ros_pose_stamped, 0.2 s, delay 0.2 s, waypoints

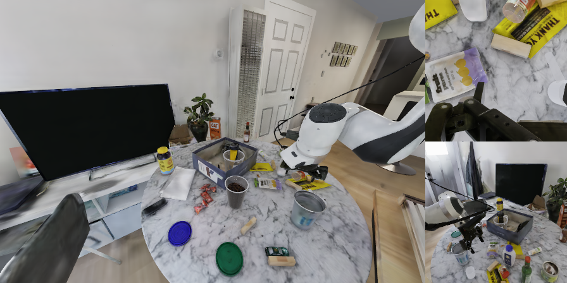R 402 -35 132, 10 -42 -90, -98 -21 -1, 88. Camera 330 533 530, 65 -61 -44, -69 -72 -3
pose: {position: {x: 0.4024, y: -0.0349, z: 0.1317}, orientation: {x: 0.759, y: -0.612, z: 0.176, w: 0.137}}
gripper: {position: 0.0882}

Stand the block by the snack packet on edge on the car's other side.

pose: {position: {x: 0.4201, y: -0.0837, z: 0.0856}, orientation: {x: 0.678, y: -0.666, z: 0.220, w: 0.218}}
gripper: {position: 0.0878}
